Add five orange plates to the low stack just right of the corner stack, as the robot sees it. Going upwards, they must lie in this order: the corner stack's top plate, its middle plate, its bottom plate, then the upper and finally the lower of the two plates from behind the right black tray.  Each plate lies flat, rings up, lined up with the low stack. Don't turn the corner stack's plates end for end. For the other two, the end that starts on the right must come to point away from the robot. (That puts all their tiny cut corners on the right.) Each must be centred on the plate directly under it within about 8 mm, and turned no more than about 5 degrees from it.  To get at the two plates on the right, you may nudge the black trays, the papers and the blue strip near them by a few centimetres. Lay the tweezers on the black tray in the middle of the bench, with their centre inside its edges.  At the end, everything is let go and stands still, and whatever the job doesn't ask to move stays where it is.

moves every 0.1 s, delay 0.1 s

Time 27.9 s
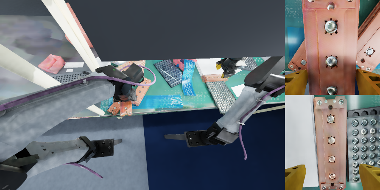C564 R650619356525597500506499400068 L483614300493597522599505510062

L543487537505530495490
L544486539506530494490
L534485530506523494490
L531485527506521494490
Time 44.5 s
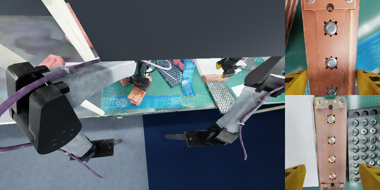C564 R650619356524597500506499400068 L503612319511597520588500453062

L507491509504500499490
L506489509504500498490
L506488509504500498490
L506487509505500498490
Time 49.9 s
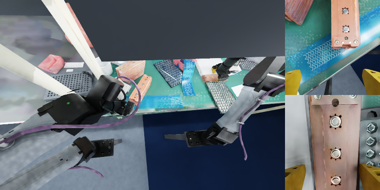C564 R652631357525597502507501400068 L481603291525584548589500454080

R500506497 L494493494507500498500
R500506497 L495494495506500498500
R500506497 L495495495505501499500
R500506497 L494495495505500498500
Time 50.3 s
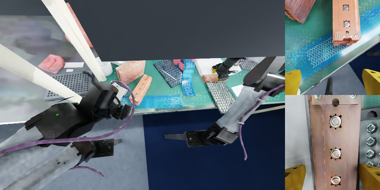C564 R652631357525597502507501400068 L479603288527582551589500454080

R500506497 L494494495505500498500
R500506497 L494496494504500499500
R500506497 L495496496503500500500
R500506497 L497497497
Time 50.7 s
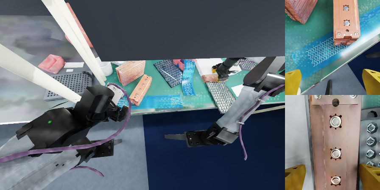C564 R652631357525597502508501400068 L477602287528579554589499454080

R500506497 L497499498
R500506497 L497499498
R500506497 L497499498
R500506497 L497499498
R500506497 L497499498
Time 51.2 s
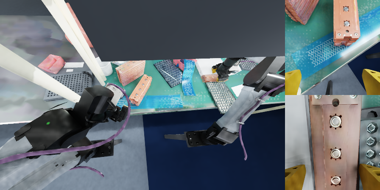C564 R652631357525597502508500400068 L477602287528579555589500454080

R500506497 L498500498
R500506497 L499501498
R500506497 L499502498
R500506497
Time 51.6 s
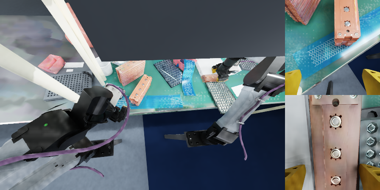C564 R652631357525597502508500400068 L477601286528578555589500454080

R500506497
R500506497
R500506497
R500506497
R500509497
R500512497
R500511497
R500511496
R500511495498500501460
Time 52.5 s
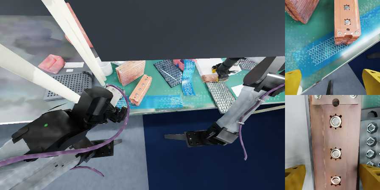C564 R652631357525597502508500400068 L476602286528579555589501454080

R499511495498500501460
R499511499500500500460
R499511498499500501460
R499511498499500501460
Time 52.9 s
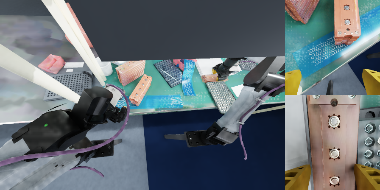C564 R652631356525597502508500400055 L476602286528579555589501454080

R499499498
R499488498
R498469498
R497451499
R489440497500499500490
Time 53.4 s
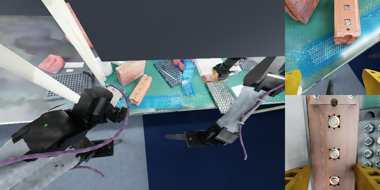C564 R652631356524597500508498400055 L476602286528579555589501454080

R482431497502497498490
R472431496503495498490
R465427495505493497490
R470427501508494496490
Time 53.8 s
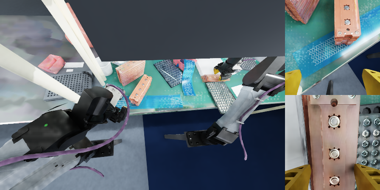C564 R650626353521598493509492401055 L476602286528579555589501454080

R479431504510496495490
R476435500509496496490
R469436496508494496490
R460434494508492496490
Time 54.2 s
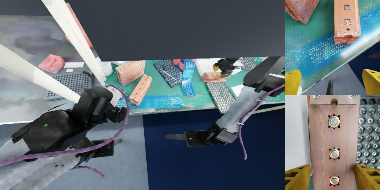C564 R644619353521598495514492401055 L476602286528579555589501454080

R464437495509493496490
R462439494509493496490
R461446491508494497490
R455450488507493497490
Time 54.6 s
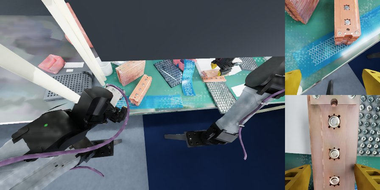C564 R634612352522598498521494403055 L476602286528579555589501454080

R449452487508492497490
R447452488509491497490
R450454488510492497490
R453457490511493497490
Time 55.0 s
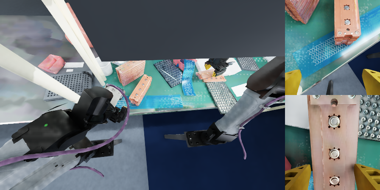C564 R620610348521598498532491406055 L476602286528579555589501454080

R453460490511494497490
R453461492511494498490
R453461493512493498490
R454462492512493498490
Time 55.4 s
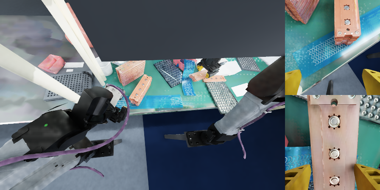C564 R607609344521598499540490409055 L476602286528579555589501454080

R454462491512494498490
R454462492513494499490
R455463492513494499490
R456463490512494499490
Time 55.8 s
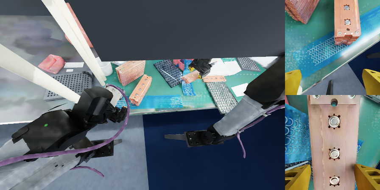C564 R591608341521598501550490414054 L476602286528579555589501454080

R456463491512494500490
R456464490512494500490
R456464489512494500490
R456465488511494500490
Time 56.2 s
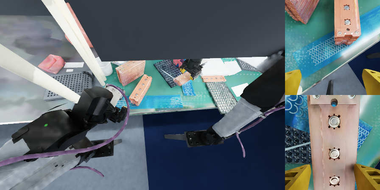C564 R576608338521598505558491419054 L476602286528579555589501454080

R457465488511494501490
R458466489511494501490
R458467490511494501490
R456467491510494501490
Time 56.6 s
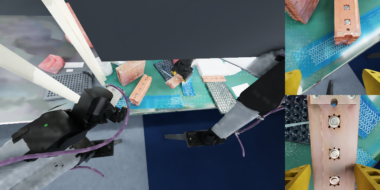C564 R562608334520598508565493425054 L476602286528579555589501454080

R455469492510493501490
R455473492509493501490
R457477490507493500490
R457478490507494500490
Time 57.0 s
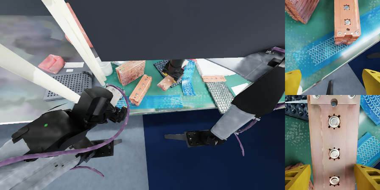C564 R547607331517598513573496432054 L476602286528579555589501454080

R457477490508494501490
R457476489508493501490
R457475489508493501490
R457475490508493502490
